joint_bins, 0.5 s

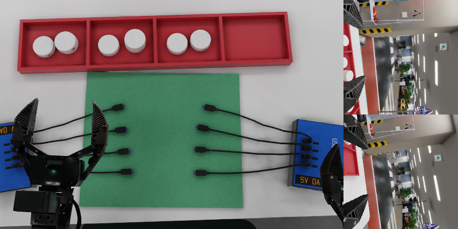R joints 37 -3 -17 -127 -25 -5 17, 405 -316 235, 99 8 8, 9 -98 -16, 95. L joints 22 17 -12 -125 5 4 16, 477 185 212, 100 -4 2, -4 -100 -4, 95. Camera 298 4 842, 21 -1 -98, 1 -100 1

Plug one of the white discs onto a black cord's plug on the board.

123 94 143 138 121 136 121 152 107 145 138 136 160 158 108 205
